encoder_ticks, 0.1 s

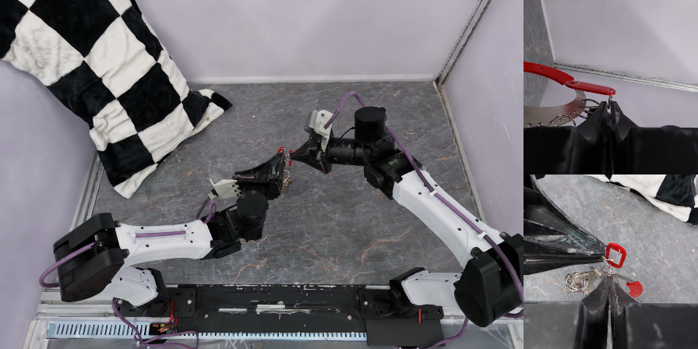R joints 25 74 57 -6 -46 -25, 287 -42 253, 26 93 -27, 96 -23 13, 1. L joints -65 80 39 35 -57 -105, 278 -1 253, 99 -13 -7, 9 16 98, 2. Camera -164 9 963, 49 3 -87, 1 -100 -3
2337,2891,2698,1975,1527,1763,1,1305,2964,2494,2443,1394,850,2

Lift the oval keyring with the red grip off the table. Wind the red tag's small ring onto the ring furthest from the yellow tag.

2340,2889,2692,1978,1532,1767,0,1302,2967,2515,2427,1385,848,0
